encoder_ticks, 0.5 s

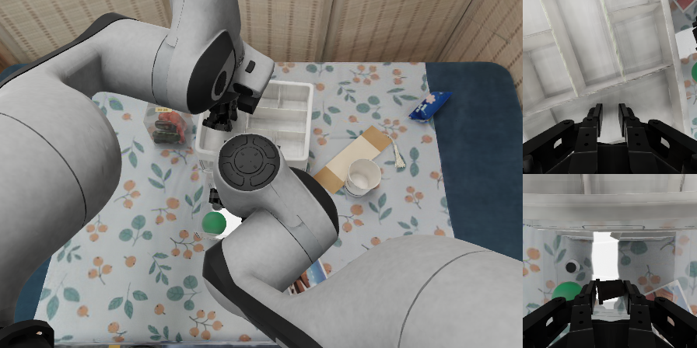R joints -21 6 50 -140 -14 153 2, 454 16 153, 17 5 -98, -10 -99 -7, 31. L joints -9 21 -10 -102 3 124 48, 616 50 209, 0 -2 -100, -92 40 -1, 20. Camera 223 -18 858, 39 1 -92, -1 -100 -1
1814,2112,2621,457,1892,3784,2070,31,1947,2291,1935,886,2087,3455,2598,20

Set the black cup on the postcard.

1770,2026,2625,399,2055,3797,1897,0,1944,2312,1939,867,2100,3490,2597,20
